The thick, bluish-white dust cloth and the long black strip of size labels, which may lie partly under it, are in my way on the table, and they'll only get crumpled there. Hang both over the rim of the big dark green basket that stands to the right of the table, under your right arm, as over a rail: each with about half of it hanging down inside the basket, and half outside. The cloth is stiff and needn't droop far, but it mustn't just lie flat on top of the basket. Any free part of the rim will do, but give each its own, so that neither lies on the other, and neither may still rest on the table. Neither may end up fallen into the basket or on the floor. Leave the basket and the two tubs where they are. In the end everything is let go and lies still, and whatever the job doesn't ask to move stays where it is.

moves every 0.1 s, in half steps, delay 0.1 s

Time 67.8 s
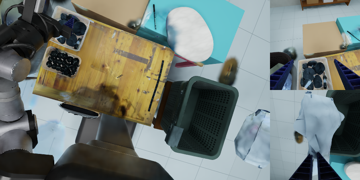C600 R688643170511599498403511520013e620560146 L456653310536558573589502454104e419641204

hold
hold
hold
hold
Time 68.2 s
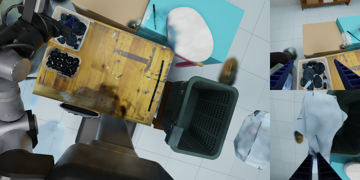C600 R688643170511599498403511520013e620560146 L456653310536558573589502454104e419641204

hold
hold
hold
hold
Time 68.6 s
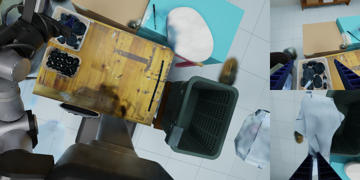C600 R688643170511599498403511520013e620560146 L456653310536558573589502454104e419641204

hold
hold
hold
hold
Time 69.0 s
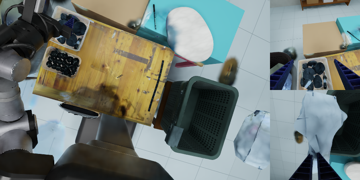C600 R688643170511599498403511520013e620560146 L456653310536558573589502454104e419641204

hold
hold
hold
hold
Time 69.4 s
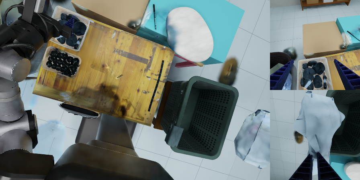C600 R688643170511599498403511520013e620560146 L456653310536558573589502454104e419641204

hold
hold
hold
hold
